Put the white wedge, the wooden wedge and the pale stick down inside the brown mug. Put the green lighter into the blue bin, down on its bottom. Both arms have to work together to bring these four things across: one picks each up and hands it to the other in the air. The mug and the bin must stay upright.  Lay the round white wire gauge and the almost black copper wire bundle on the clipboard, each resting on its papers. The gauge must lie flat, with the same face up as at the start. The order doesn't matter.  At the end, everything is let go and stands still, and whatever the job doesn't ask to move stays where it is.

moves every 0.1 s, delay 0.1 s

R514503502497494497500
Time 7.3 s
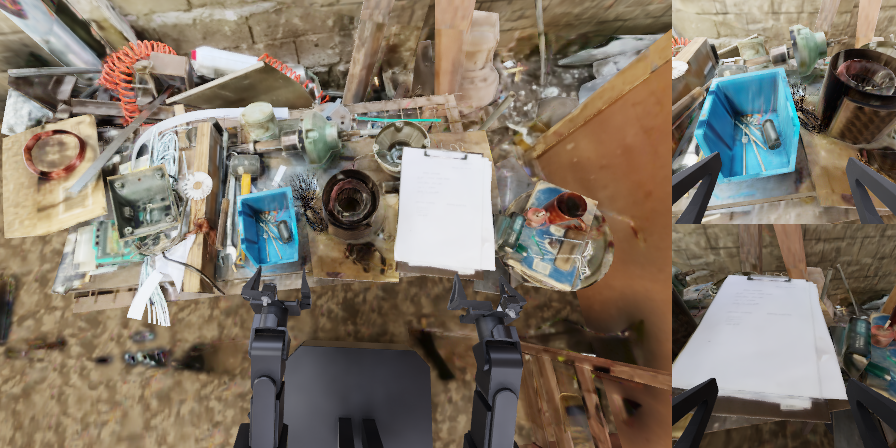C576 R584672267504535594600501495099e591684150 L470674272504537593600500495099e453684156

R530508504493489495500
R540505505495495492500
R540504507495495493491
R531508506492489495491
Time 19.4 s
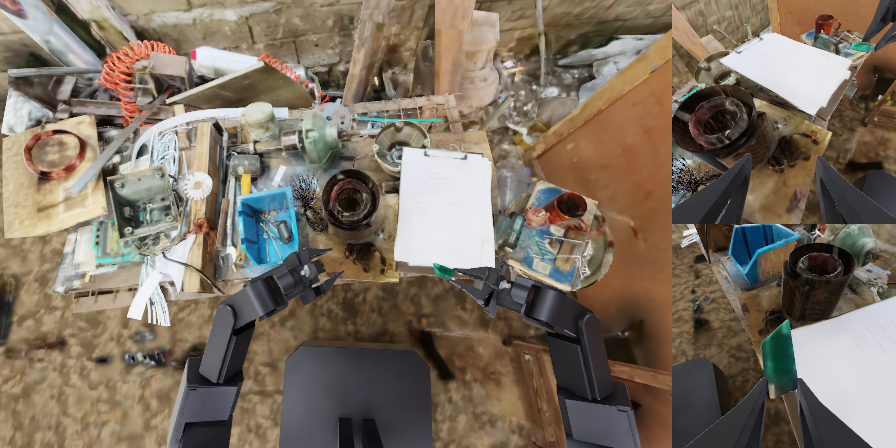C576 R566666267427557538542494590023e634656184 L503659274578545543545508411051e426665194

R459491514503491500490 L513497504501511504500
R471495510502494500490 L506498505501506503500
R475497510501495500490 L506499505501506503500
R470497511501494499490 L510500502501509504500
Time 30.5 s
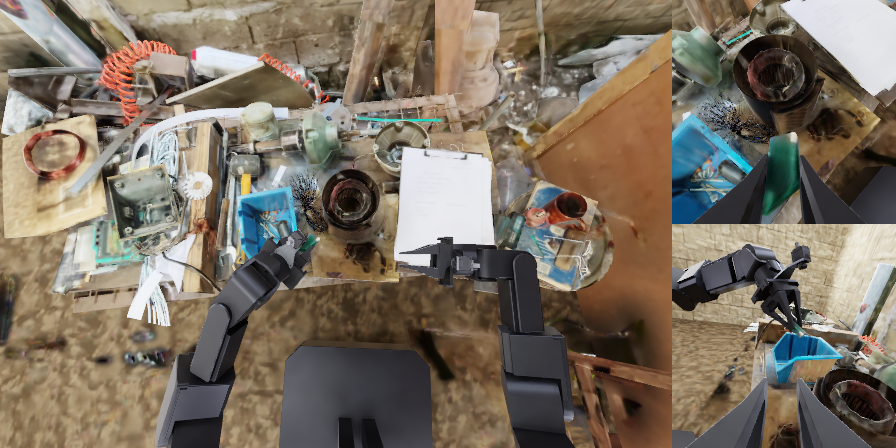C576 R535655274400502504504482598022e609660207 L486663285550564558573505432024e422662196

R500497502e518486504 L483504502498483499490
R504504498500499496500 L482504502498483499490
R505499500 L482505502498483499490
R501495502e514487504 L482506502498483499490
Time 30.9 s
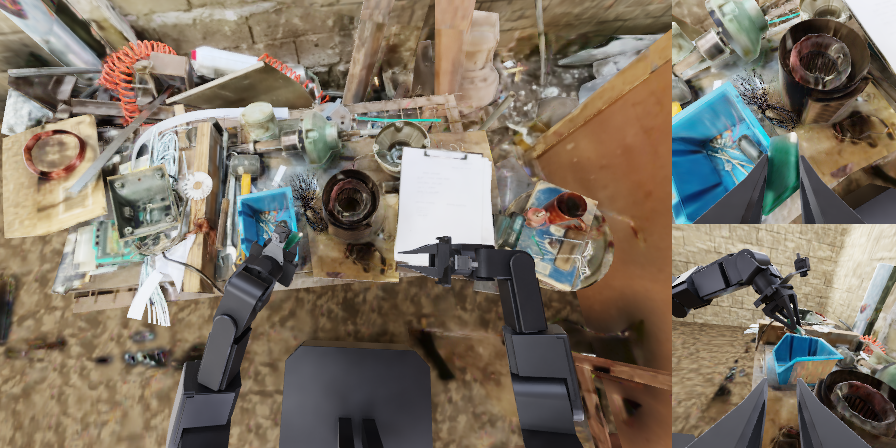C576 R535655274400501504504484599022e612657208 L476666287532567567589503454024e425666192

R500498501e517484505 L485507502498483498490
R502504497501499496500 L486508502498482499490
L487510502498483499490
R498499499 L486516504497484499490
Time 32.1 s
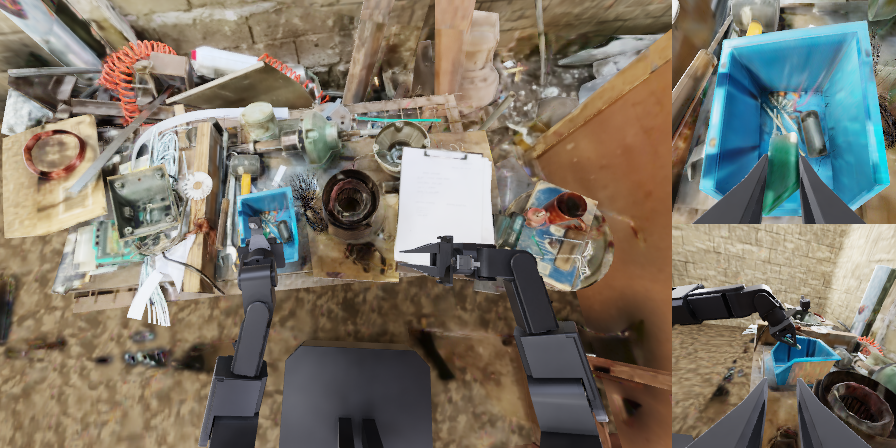C576 R535654275400500505505483598022e618651210 L456689294487576564599507512024e438673191

R503503499 L501523505496497501490
R502501500 L502517505
L501515507
L502517506
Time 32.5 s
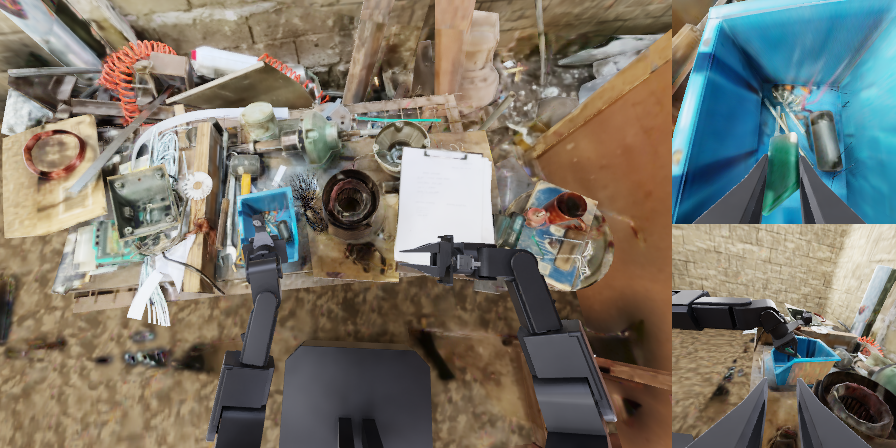C576 R535654275400501505504482598022e620649211 L454698296482577561598510517024e441674193

L503511503
L504508503
Re505493502 L504506505
Re505493503 L504508504
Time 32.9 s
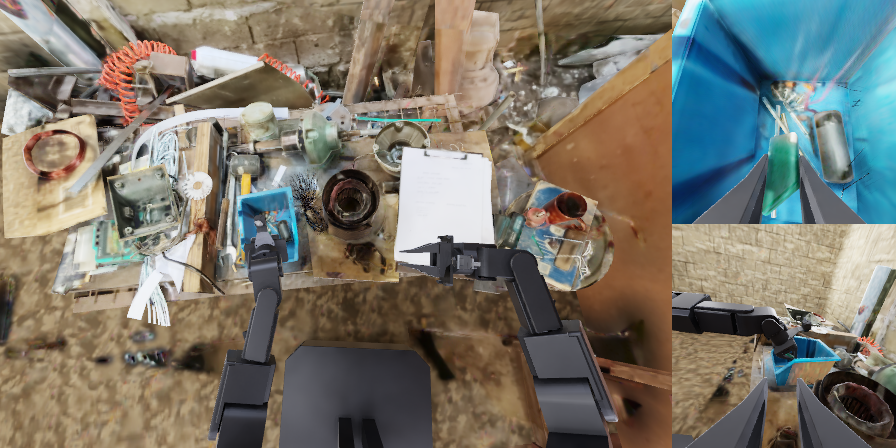C576 R535654275400500505505483598022e620649211 L454703297482578560598510517024e442674194

L504506504
R499498501 L503505504
R499498501 L504505505
R499498501 L504506504
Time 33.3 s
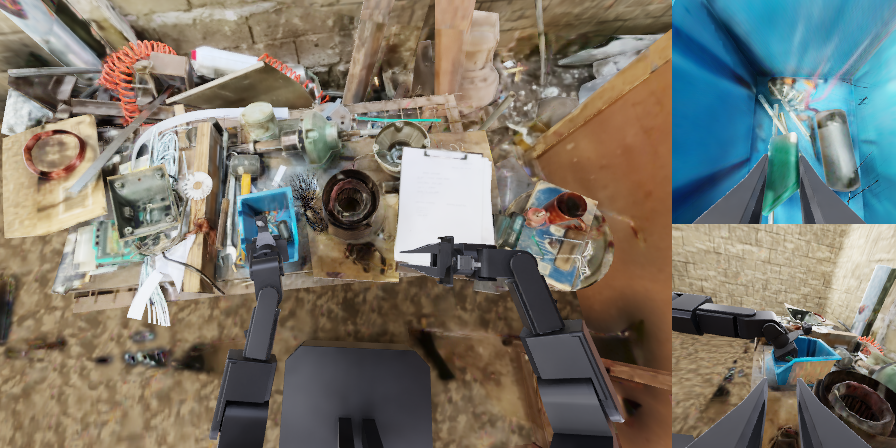C576 R535655275400501505505483598022e622647211 L454706297482578560598510517024e443674194

L504503503
L504500503
R499502499 L504498503
L504498503
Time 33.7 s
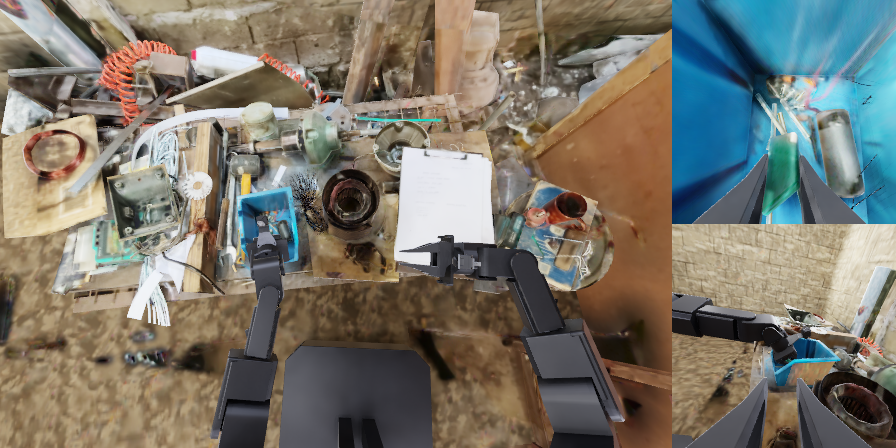C576 R535654275400501505505482598022e622647211 L454708298482578560598510517024e443674194

L504497503
L504498503
L503498502
L502499501
hold
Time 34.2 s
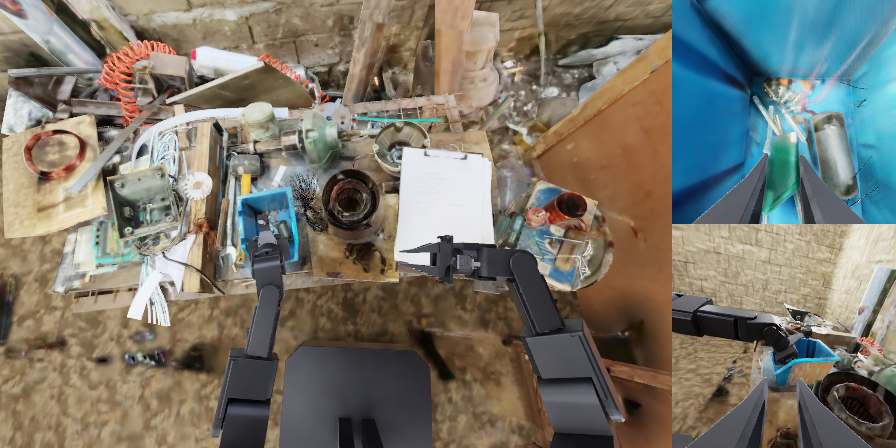C576 R535654275400501505505482598022e621647211 L455708298482578560598510517024e443674195

hold
L501499500501500500515
L501499500500500500515
L501500499500500500513
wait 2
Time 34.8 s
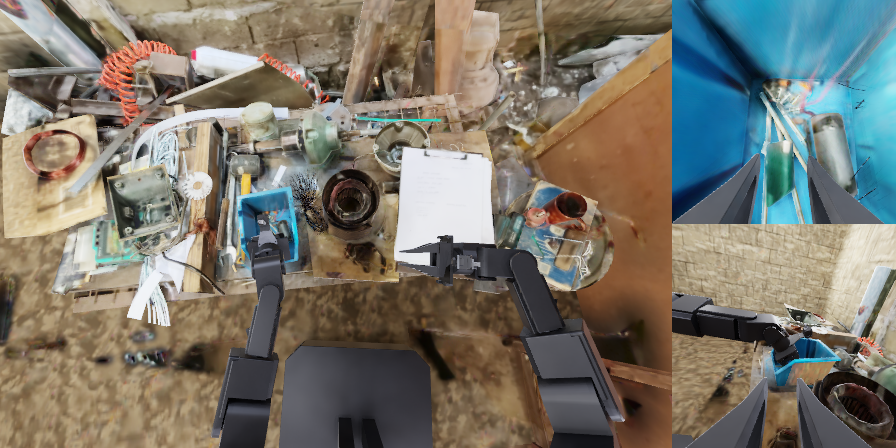C576 R535654275400501505505482598022e621647211 L455707299482577561598509517037e444674195

hold
hold
hold
hold
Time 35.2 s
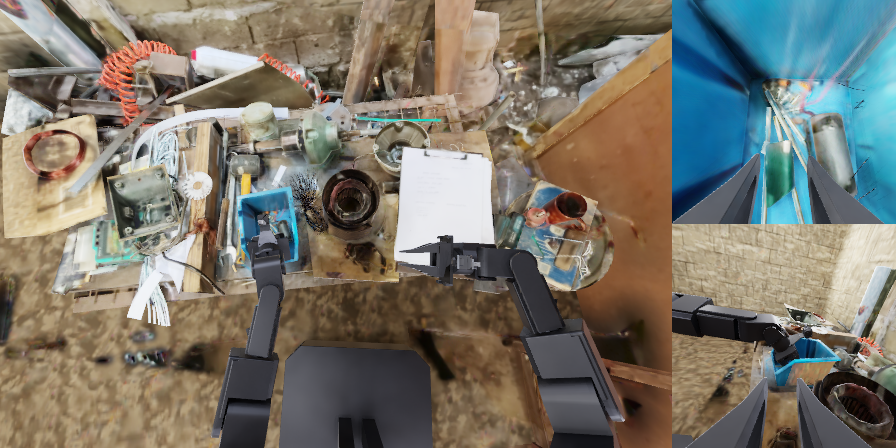C576 R535654275400501505505482598022e621647211 L455707299482577561598509517037e444674195

L501485496
L502469492
L501454493503501501500
L500453492503501501500
L498459487505500501500
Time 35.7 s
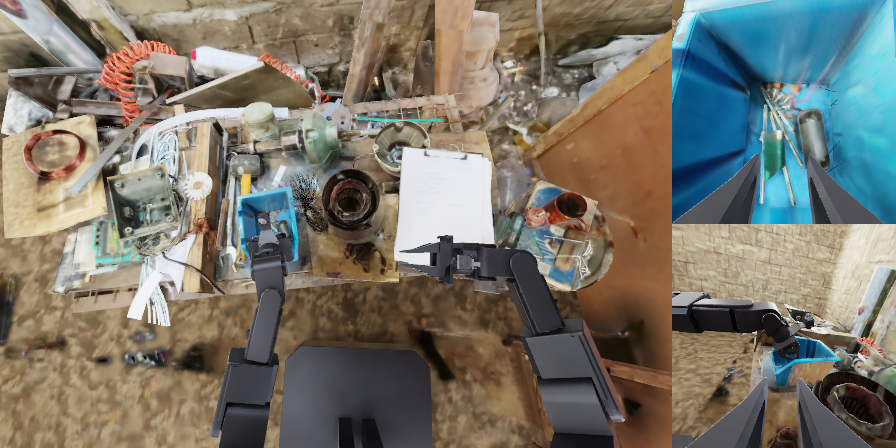C576 R535654275400501505505482598022e621647211 L458696296484579559598508516037e443674194

L501464483508499500500
L503477471512499498487
L503485465515499497487
L500495471509499497494
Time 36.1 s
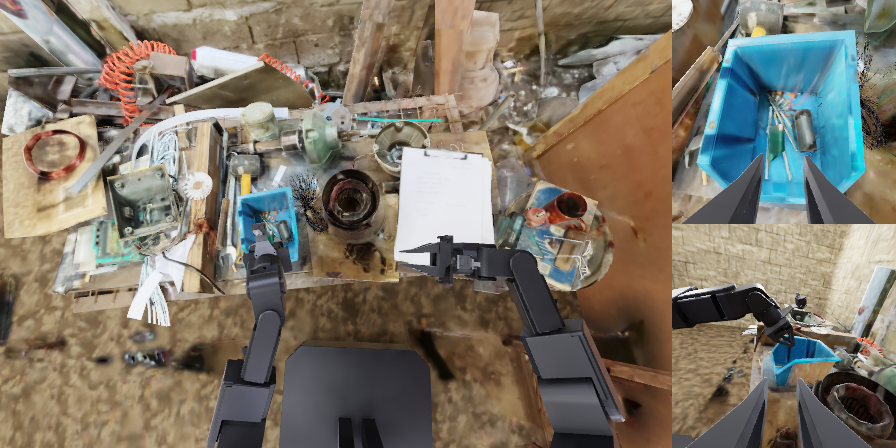C576 R535654275400501505505482598022e621647211 L460685288485571569598504518027e441676188

L490500476508494499500
L482501476511490501500
L489507475507493500500
L486517474503493501500
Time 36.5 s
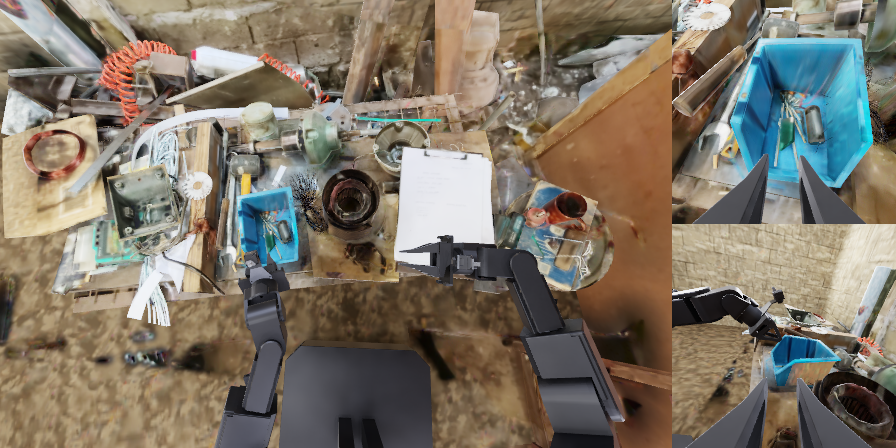C576 R535654275400501505505482598022e622647211 L457685278479561577597501525024e442680174

L477513478506490502500
L475514476506489502500
L475524473504489502500
L474524477505489502500
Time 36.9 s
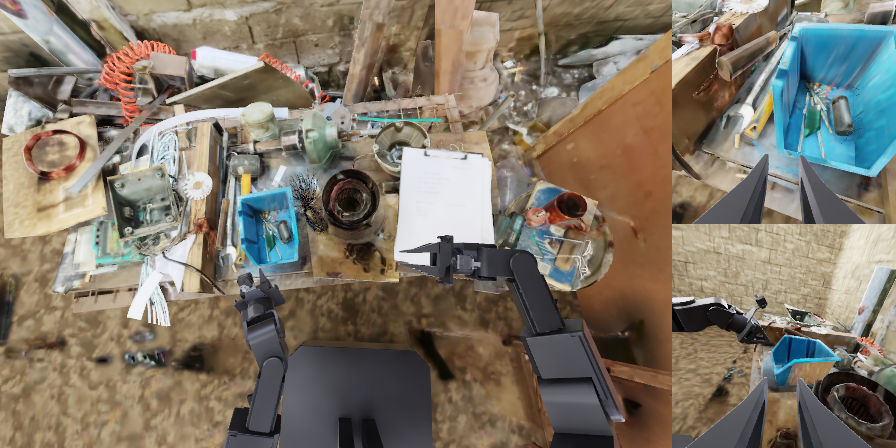C576 R535654275400501505505482598022e622647211 L450690270468552579593500537024e445682162

L474523481503489502500
L476527489500493501500
L477528497500496500500
L474525503499496501495
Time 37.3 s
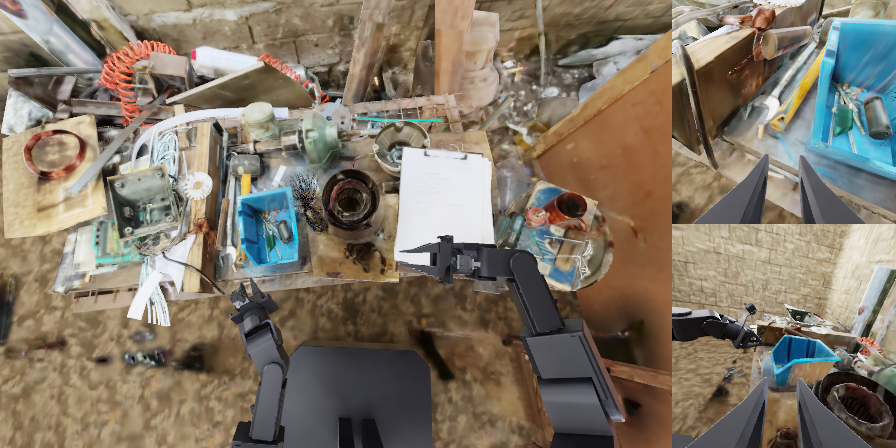C576 R535654275400501505505482598022e622647211 L443697266459546579589498546024e448683155

L477523506497497501495
L482518509
L486506508
L485504507
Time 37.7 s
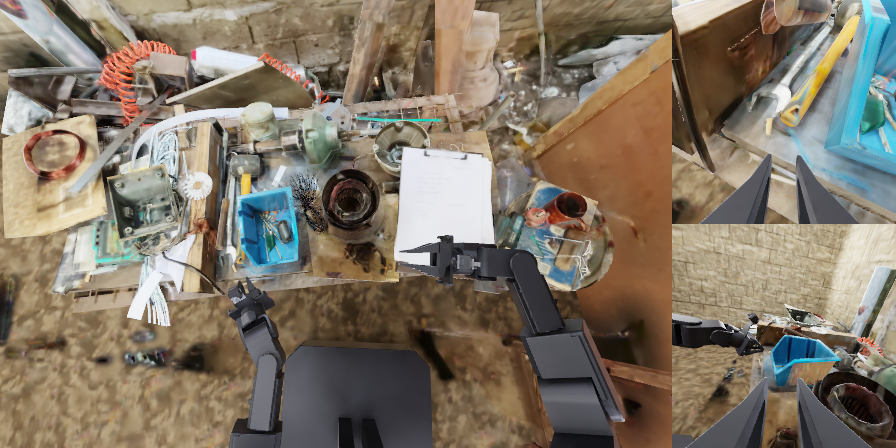C576 R535654275400501505505482598022e622647211 L438706268458548577588499548019e448683156

L485505506
L484506507
L485503506
L487503506
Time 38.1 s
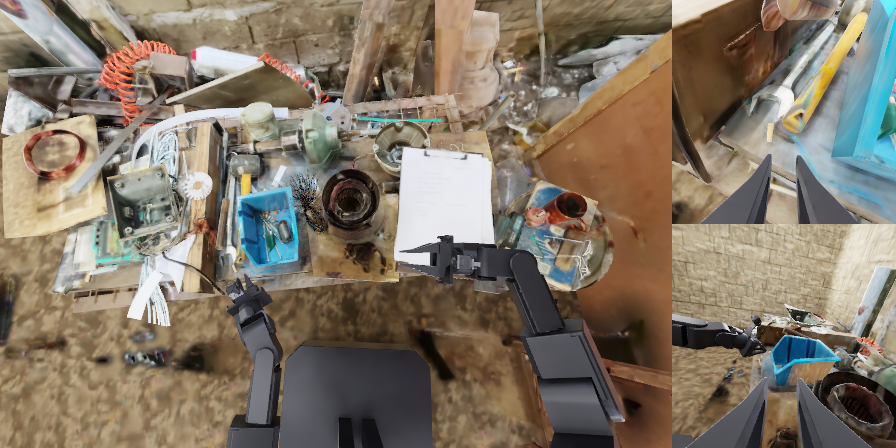C576 R535654275400501505505482598022e622647211 L436708270458548577588499548019e447683158

L487503506
L486503506
L486503505
L488501503
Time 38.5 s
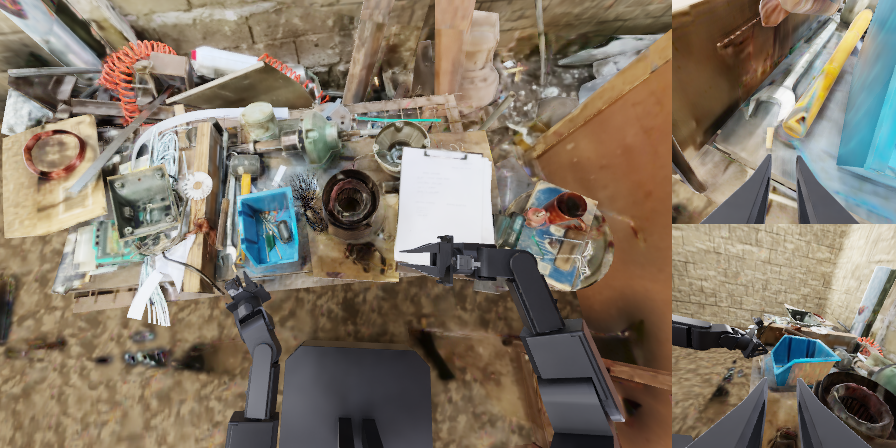C576 R535654275400501505505482598022e622647211 L435710272458548577588499548019e447683160

L490499501
L491498501
L491497501
L491497501
L491497501
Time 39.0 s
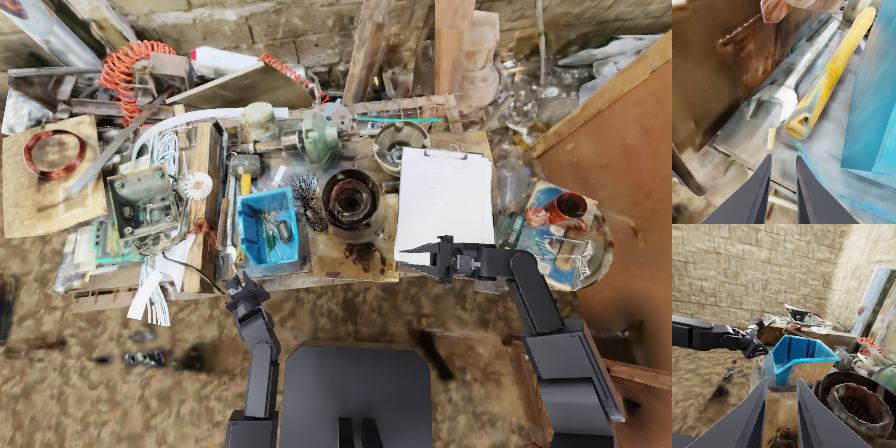C576 R535654275400501505505482598022e622647211 L434711272458548577588499548019e447682160

L493498501
L496499501
hold
hold
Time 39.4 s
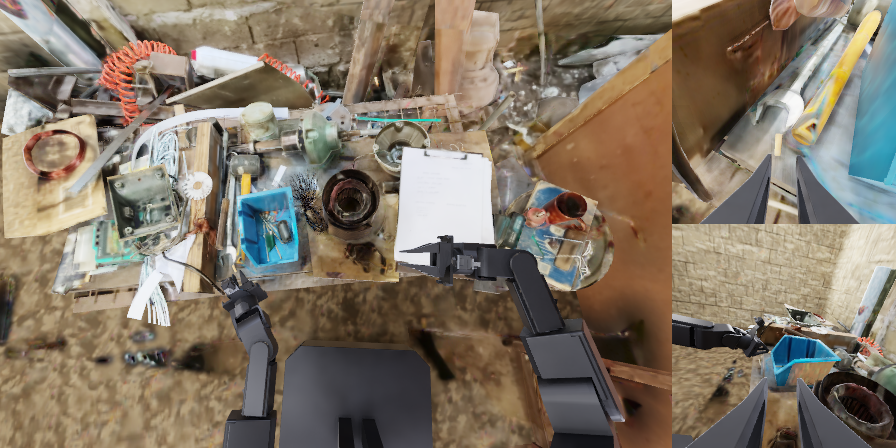C576 R535654275400501505505482598022e622647211 L432710272457547577587500549019e446682160

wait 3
L498501502500501500500
L496502504
L494502504500501501500
L494503505
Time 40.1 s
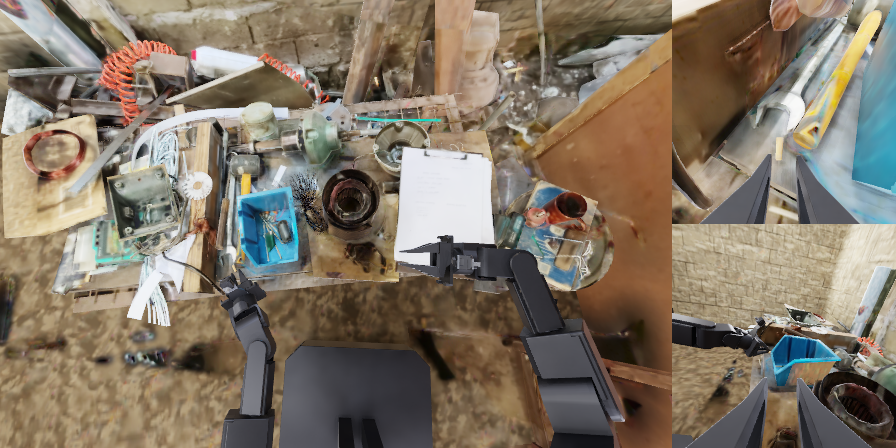C576 R535654275400501505505482598022e622647211 L431711273458547577588500548019e445682161

L496504503
L496504503500501500500
L496504504
L493504503499501501500
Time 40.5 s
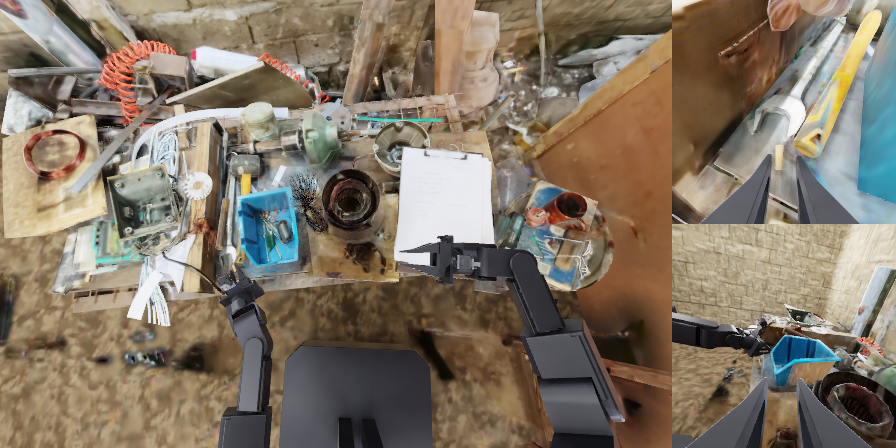C576 R535654275400501505505482598022e622647211 L430712275459547578589499546019e444681162

L495503503
L497505501
L500507501
L500509500
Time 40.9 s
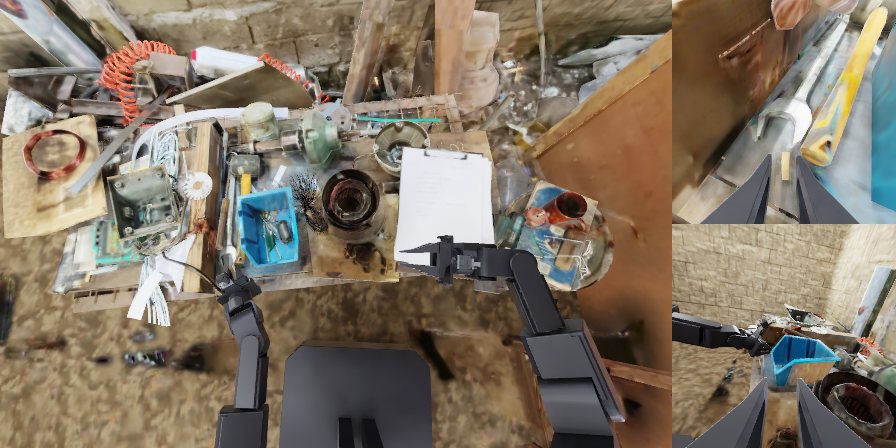C576 R535654275400501505505482598022e622647211 L428713276459547578589500546019e442681163

L501509500
L500500500
L500500500500500500500
hold
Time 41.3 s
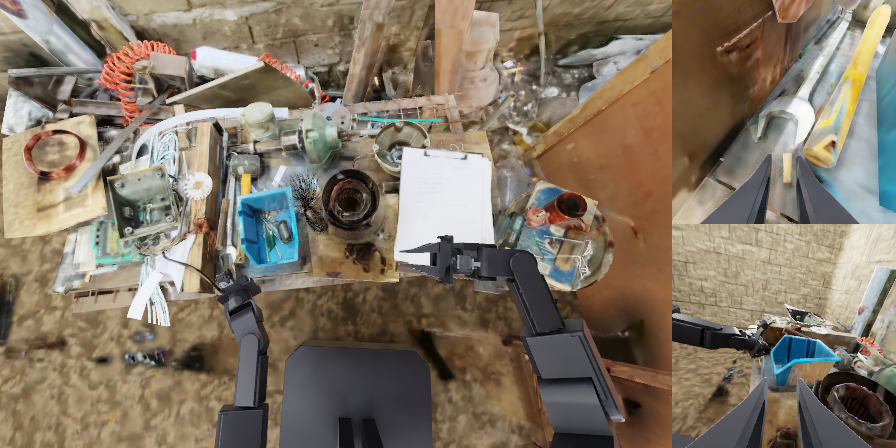C576 R535654275400501505505482598022e622647211 L427714276459546579589500546019e442681164

hold
hold
L501500499
L501500499500500500481
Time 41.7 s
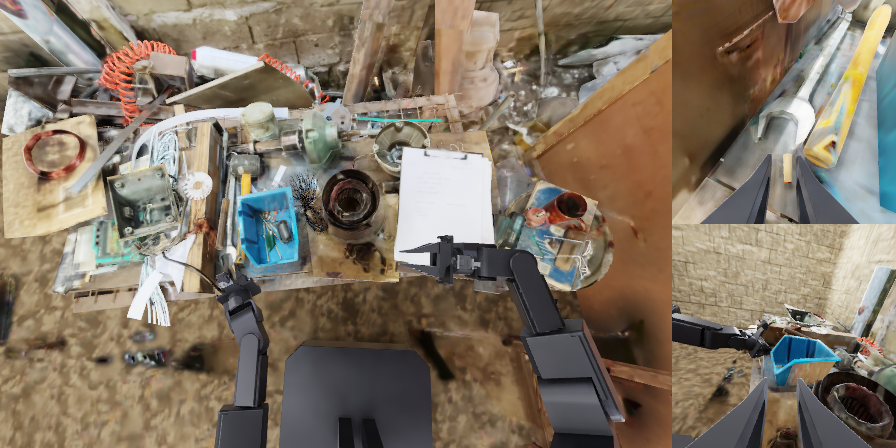C576 R535654275400501505505482598022e622647211 L427714277459546579589500546019e442681164

L501500500500500500481
L501500499500500500494
hold
hold
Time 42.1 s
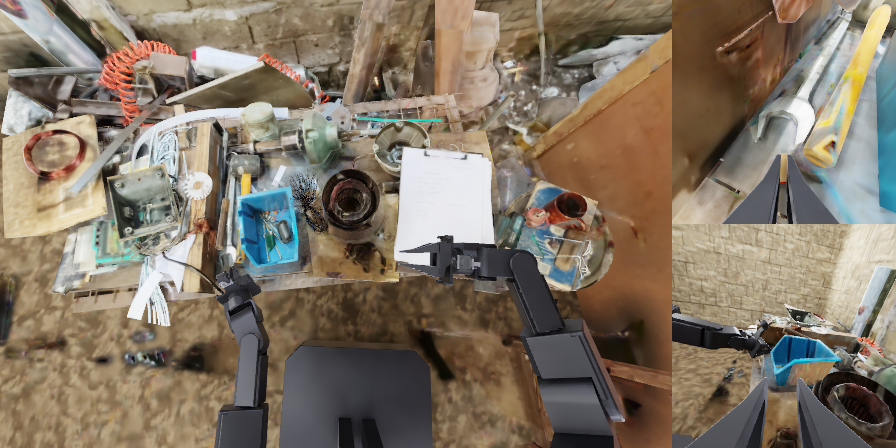C576 R535654275400501505505482598022e622647211 L427714277459546579589500546005e442681164

hold
L503485495
L505470491
L506472495
L502487498
hold
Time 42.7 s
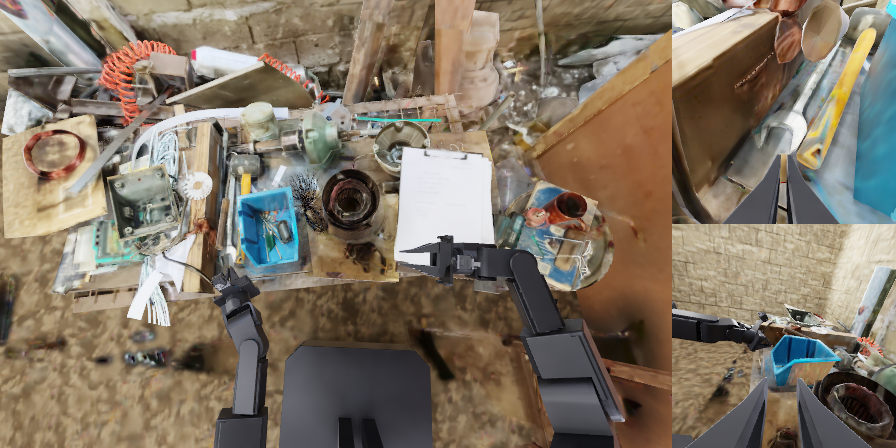C576 R535654275400501505505482598022e622647211 L429706275459546579589499546005e442681162

L500501498
L500502498
hold
hold
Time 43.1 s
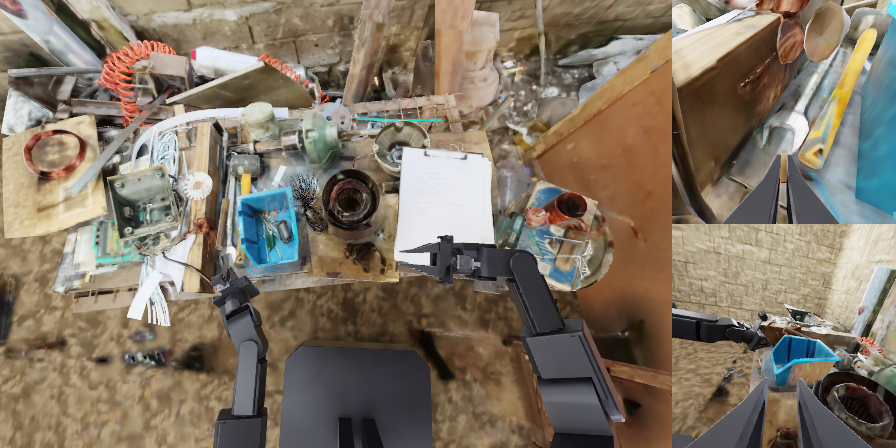C576 R535654275400501505505482598022e622647211 L428706275459546579589500546005e442681161

hold
L503487494
L506474488
L509468489
L514466492503502500496
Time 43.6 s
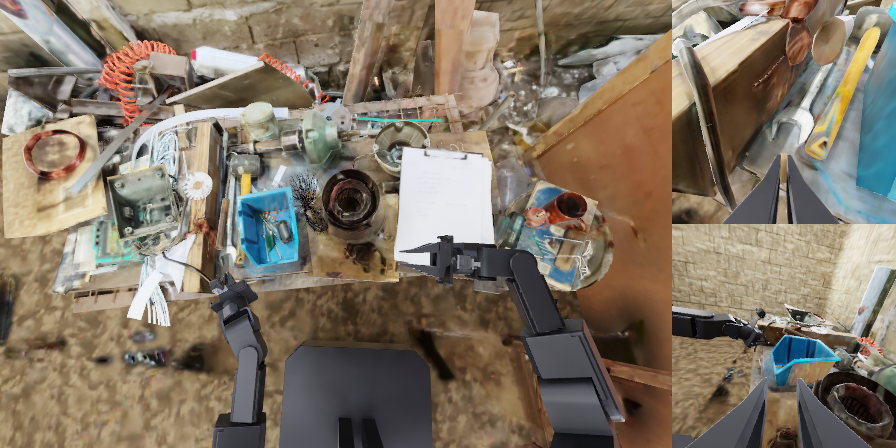C576 R535654275400501505505482598022e622647211 L428702271458547577588501547005e441681159

L516465491
L515470493
L516475496504508499496
L518480496504515499496
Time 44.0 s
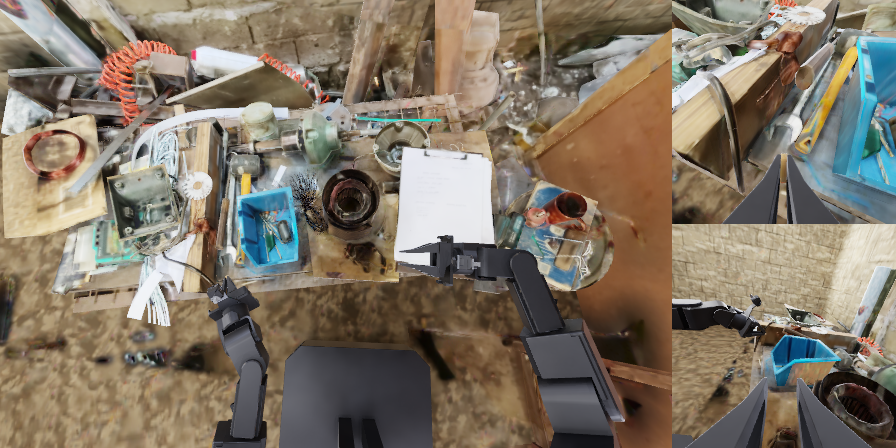C576 R535654275400501505505482598022e622647211 L433691267460546579589500545005e439680155

L518482494504518500496
Re503495502 L519482495505518500496
Re503495502 L521482497505518500496
L522483497504518500496
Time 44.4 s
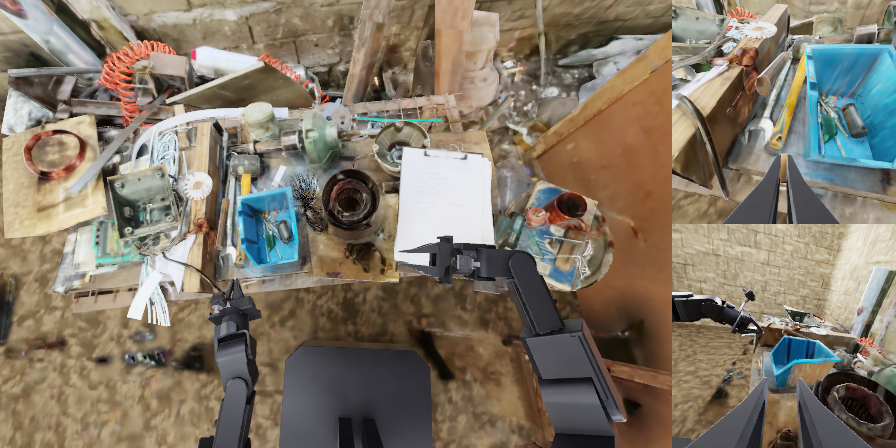C576 R535655275400500505505483598022e622647211 L441685266482542589598498521005e431675150

R500496502 L522484498504518500496
R500495502 L523485498504518500496
R499497501 L523486497504518499496
L523486496504518499496
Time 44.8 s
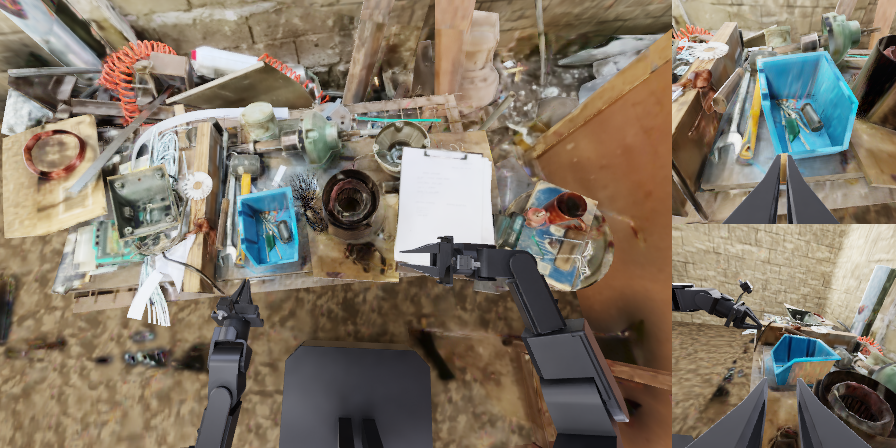C576 R535655275400501505505483598022e622646211 L450679265507537593600497494005e422670148

L522487497503518500496
L523488498503518500496
L522488500504517500496
L522489501504517499496
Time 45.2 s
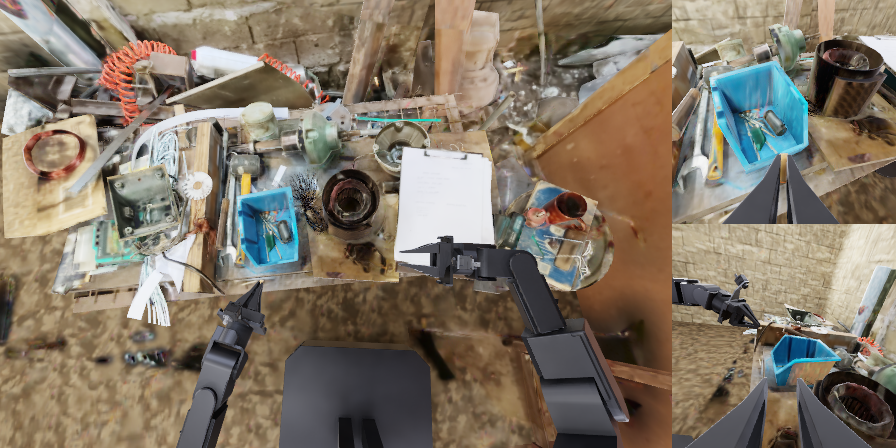C576 R535654275400501505505483598022e622646212 L459675263532533589595498467005e413663149

L522489504504518499496
L520489506504517500496
L521490507504517500496
L525490507504517499496
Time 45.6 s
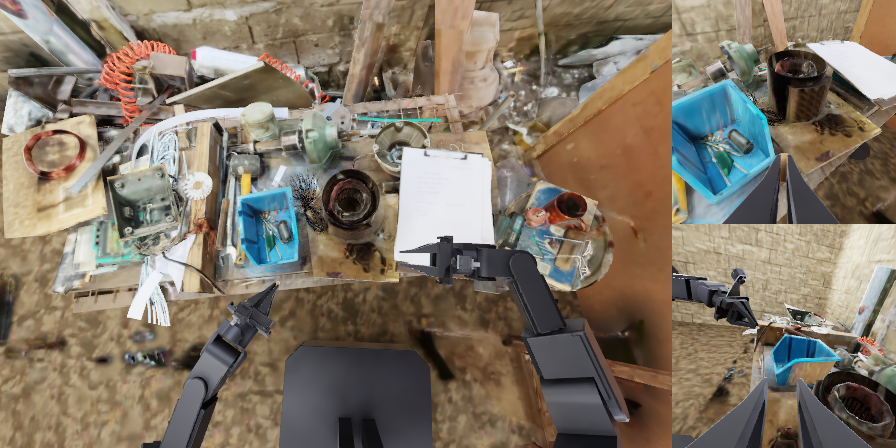C576 R535654275400501505505483598022e622646212 L470671262555528579582500443005e408659156

L528491509504516498496
L532490510505516496496
L520494509503510497496
L520495511503509497496
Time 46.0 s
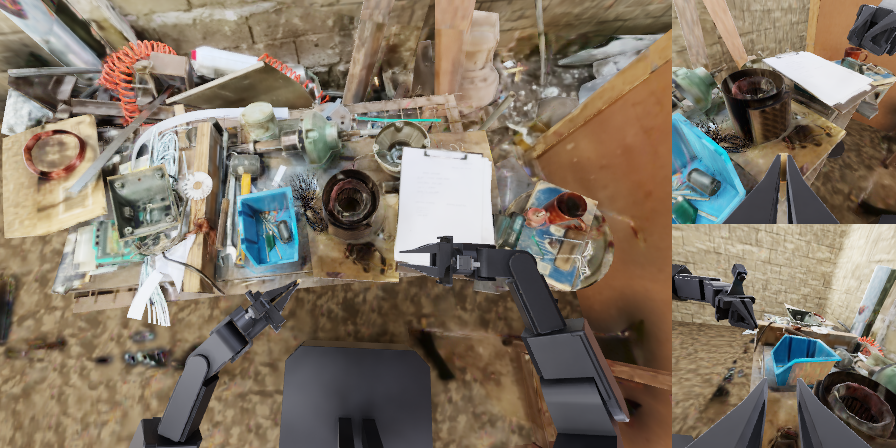C576 R535654275400501505505483598022e622646212 L481667264573522565566503425005e407658167

L530494510504514496496
L524494511503509497496
L523494513503509497496
L531497510503514497496
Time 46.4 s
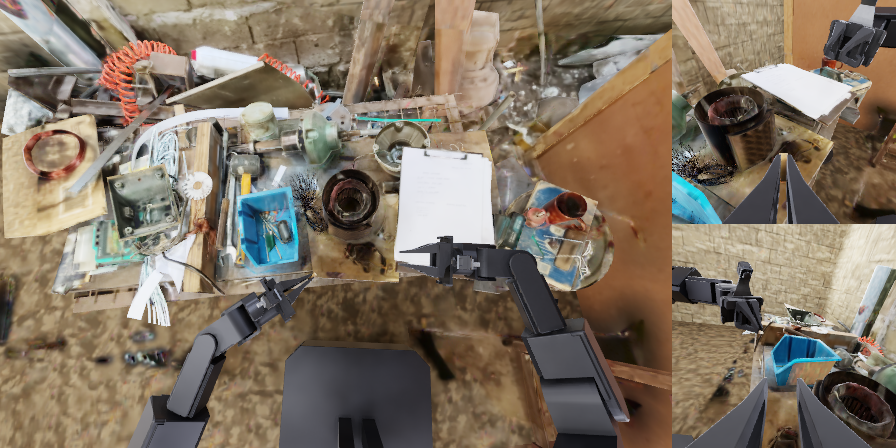C576 R535654275400501505505483598022e622646212 L490665265583516553553504415005e409658176

L525497514503509497496
L524493515504509497496
L531497510503514497496
L525496513502509497496
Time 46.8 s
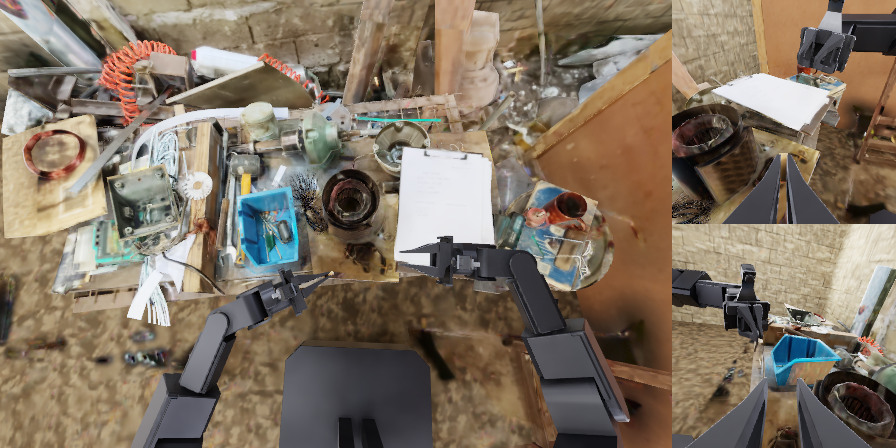C576 R535654275400501505505483598022e622646212 L500665267592512538537507407005e414659187

L526492515503510497496
L531496511504515497496
L523496515503509498496
L525492514503508497496
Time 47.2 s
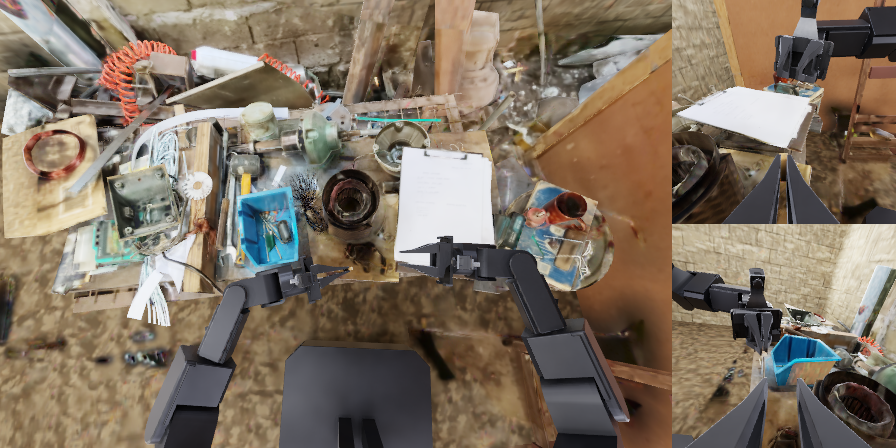C576 R535654275400501505505483598022e622646212 L511663271597507522521510403005e421658200

L525496508503511498496
L525497513501510498496
L519491510502506497496
R500504502 L513496508501504498496
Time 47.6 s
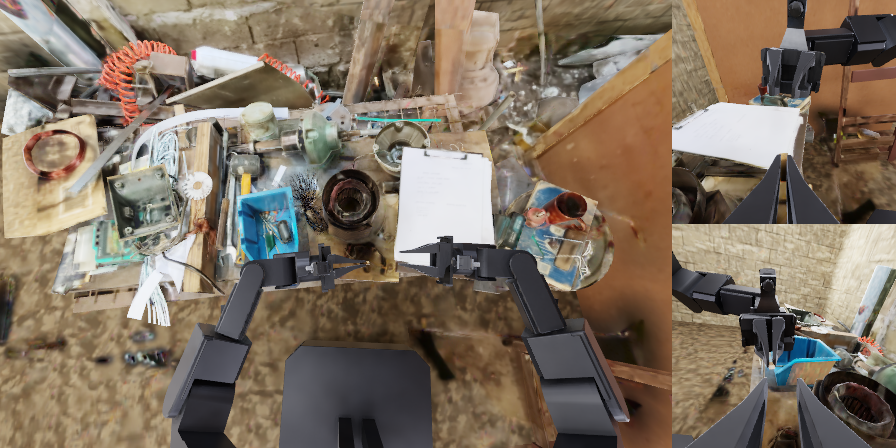C576 R535654275400501505505483598022e622646212 L519662273600504509508514401005e428657210

R499507503 L514498505501505499496
R498509504 L515498507501505499496
R497509504 L516490506502505498496
R497508504 L512493506501504499496
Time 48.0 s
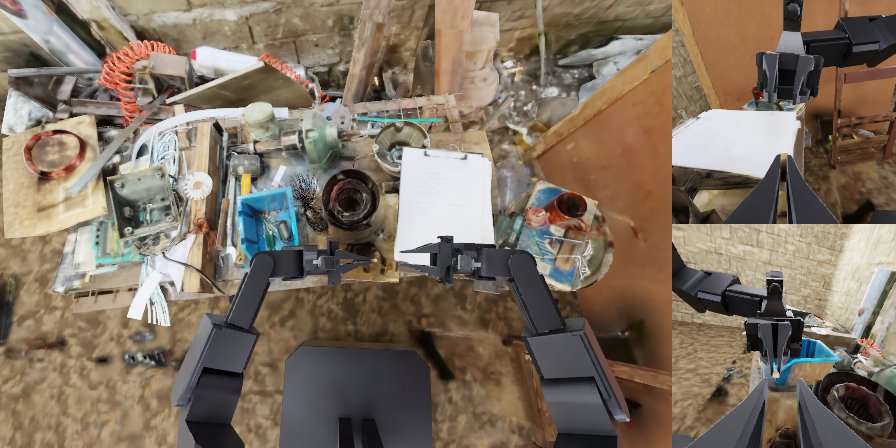C576 R536655275400500505504482598022e622646212 L523662274600502502502515401005e432655215

R495507503 L510496505501504499496
R494507503499499501500 L511496505501504499496
R493507503 L513494504502504499496
R492505503 L511494504501503499496
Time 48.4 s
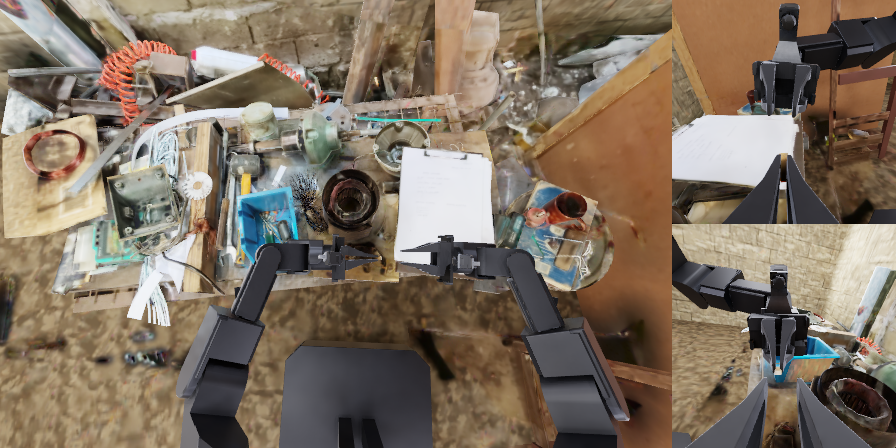C576 R536657276400500505505481598022e622646212 L526662275600502497497516401005e435653218

R492504501 L507495503
R493503501 L505496502
R493503501 L504496502
R495502500 L504495501
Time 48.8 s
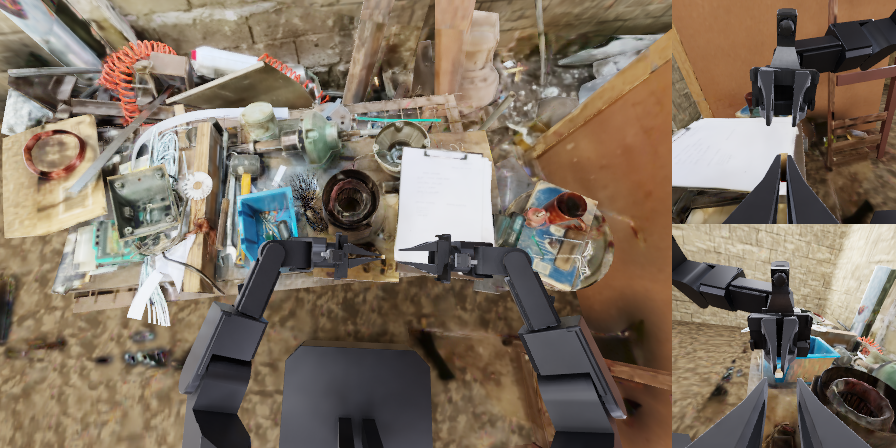C576 R535658276400500504504482598022e621646213 L527662276600501496496516401005e436653220

L504495501
L504495501
L503497501
hold
